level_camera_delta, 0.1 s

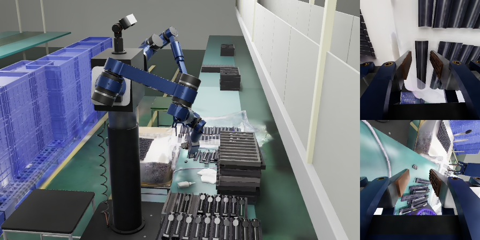R 44 845 1826, -14 71 69, -16 -70 69, 39. L -1 909 2237, 0 100 0, 100 0 -4, 36. Camera 928, 0 34 94, 100 0 0

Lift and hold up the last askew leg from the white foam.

R498503499500500501501 L500502500500500500499
